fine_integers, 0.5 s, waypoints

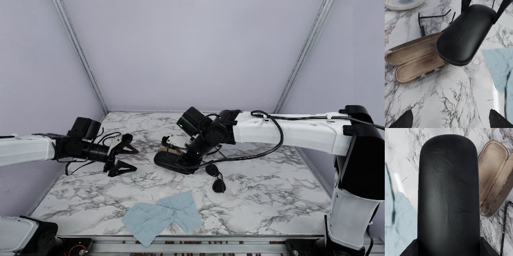R 236 27 130, 17 45 -87, 94 -33 1, 60. L 255 215 120, 18 -82 -54, -97 -22 1, 81. Camera -94 0 571, 77 -1 -64, 0 -100 1
23611,2701,13004,-22827,-16179,-6018,6002,25450,21483,12026,18212,-14415,9893,8086

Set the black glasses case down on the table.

23092,3429,12037,-22086,-16795,-5732,5372,24647,20045,12979,16545,-14593,10160,8154
